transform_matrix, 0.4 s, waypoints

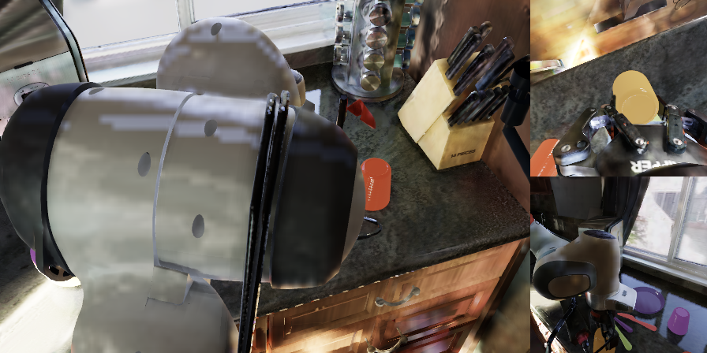R 382 -198 64, -3 1 -100, 34 94 0, 63. Camera -201 -12 860, 67 -20 -72, -29 -96 0
matrix: -0.942 0.335 -0.027 0.382 0.335 0.942 0.008 -0.198 0.028 -0.002 -1.000 0.064; gripper: 0.063

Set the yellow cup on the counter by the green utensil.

matrix: -0.941 0.337 -0.001 0.385 0.337 0.941 -0.002 -0.195 0.000 -0.002 -1.000 0.064; gripper: 0.023
